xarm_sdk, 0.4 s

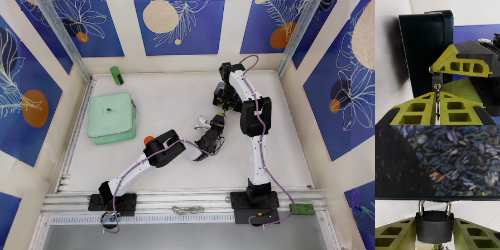R 444 -222 87, -1 0 -100, -38 -93 1, 31. L 400 -192 81, 93 -36 5, -5 0 100, 1. Camera -186 -37 961, 52 1 -86, -1 -100 -2
right.set_servo_cartesian([444.4, -222.2, 86.6, 179.6, 0.4, -22.2])
right.set_gripper_position(284)
left.set_servo_cartesian([399.6, -192.3, 80.9, 87.2, -0.8, 69.2])
left.set_gripper_position(10)

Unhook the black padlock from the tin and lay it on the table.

right.set_servo_cartesian([444.3, -221.8, 88.1, 179.6, 0.2, -22.1])
right.set_gripper_position(0)
left.set_servo_cartesian([405.2, -195.4, 80.6, 87.2, -0.6, 69.2])
left.set_gripper_position(0)
